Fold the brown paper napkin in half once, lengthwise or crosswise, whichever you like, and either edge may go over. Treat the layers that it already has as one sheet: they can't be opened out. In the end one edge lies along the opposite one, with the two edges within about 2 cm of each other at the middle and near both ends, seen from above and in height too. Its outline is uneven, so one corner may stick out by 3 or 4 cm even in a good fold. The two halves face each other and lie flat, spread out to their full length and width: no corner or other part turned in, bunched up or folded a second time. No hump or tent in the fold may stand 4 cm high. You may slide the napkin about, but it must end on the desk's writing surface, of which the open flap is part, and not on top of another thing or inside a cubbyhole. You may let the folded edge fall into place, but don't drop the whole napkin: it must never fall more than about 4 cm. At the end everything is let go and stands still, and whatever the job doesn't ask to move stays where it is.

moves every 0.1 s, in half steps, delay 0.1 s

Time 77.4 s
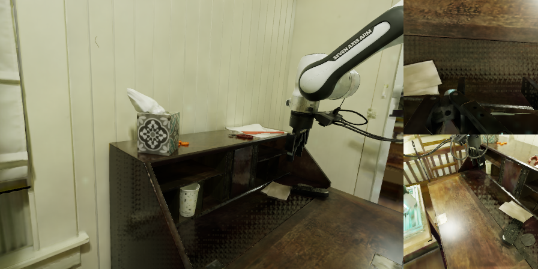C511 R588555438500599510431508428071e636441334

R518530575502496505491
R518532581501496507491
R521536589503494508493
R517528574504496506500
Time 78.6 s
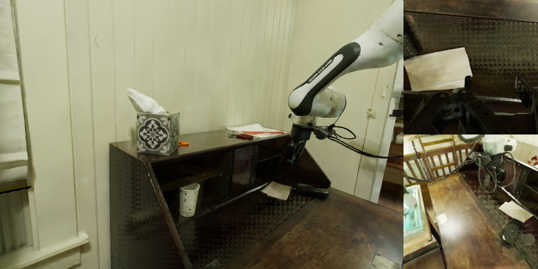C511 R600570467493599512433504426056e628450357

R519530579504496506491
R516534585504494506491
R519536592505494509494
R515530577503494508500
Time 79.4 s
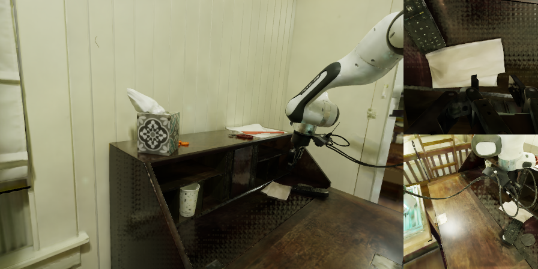C511 R608580486488598514434503425042e626461373

R514530575501496507496
R511528571500494509500
R511526571500494509500
R511524567500494509500
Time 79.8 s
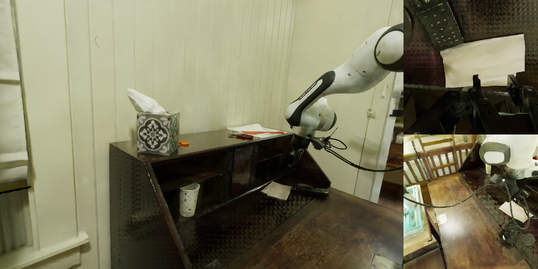C511 R612585495487598515435503424038e627468380

R509520557501494507500
R504516548501496507500
R500512542501496507500
R497508534501496507500
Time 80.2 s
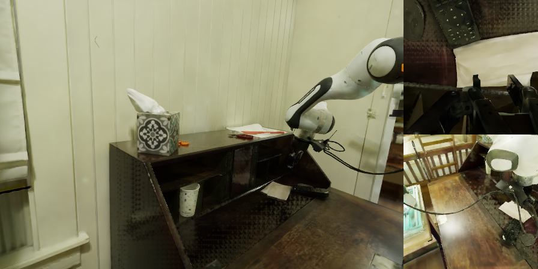C511 R615588502485598515435502424038e629474385

R498506532501496507500
R500504529501496507500
R501504527501496507500
R501504527499496506500
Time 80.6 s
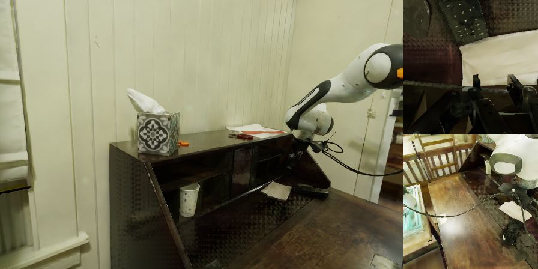C511 R615590506484597516436502424038e630477387

R497502521499496506500
R495500515499496506500
R492498512500496504500
R493498510500496504500
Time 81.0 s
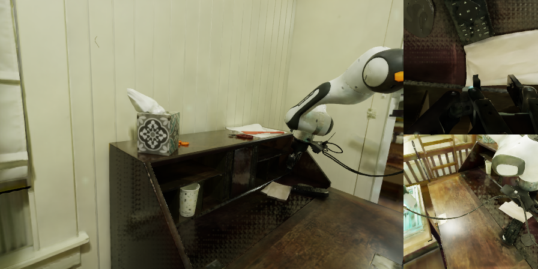C511 R616590507484597515436501423038e630479389

R494496508500496504500
R495496506500496504500
R497496505
R498498504
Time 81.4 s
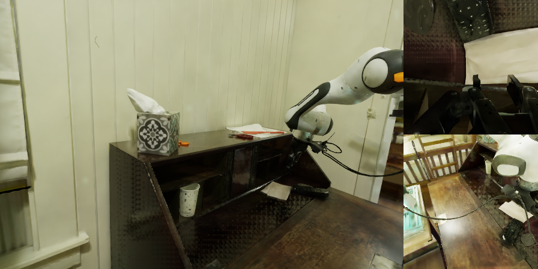C511 R615590508483597515437501423038e630479389

hold
hold
hold
hold
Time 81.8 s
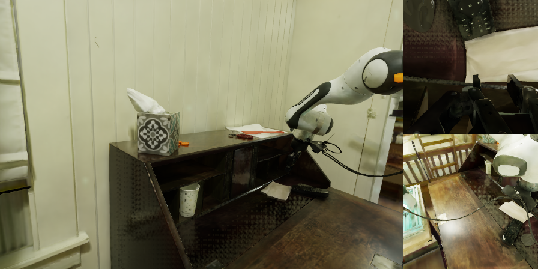C511 R615590509481597515437500422038e631480390

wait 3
R499518517
R497538536
R494562550
R495578559
R495576555
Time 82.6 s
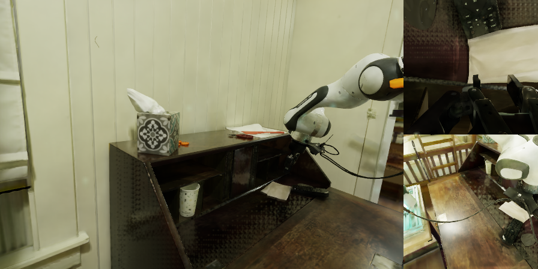C511 R615594512481597515438500422038e631485392

R495570548
R497558540
R496548533
R496534527
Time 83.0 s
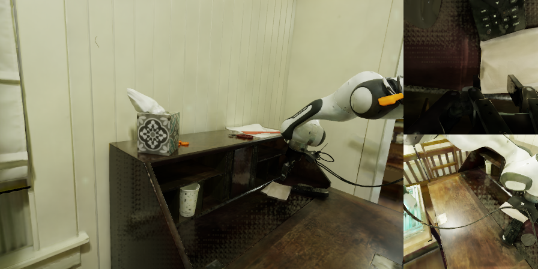C511 R614605517481597515438500421038e631496397

R497528521
R499522517
R499520513
R500518509
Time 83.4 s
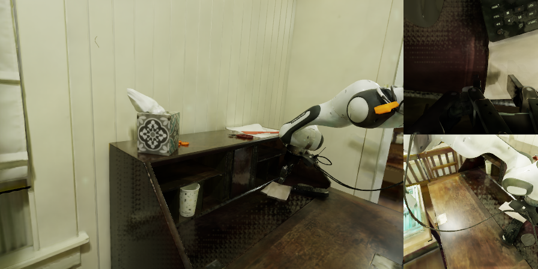C511 R614610519481597515439500421038e631502399

R499518506
R499518506
R500516504
R500512504
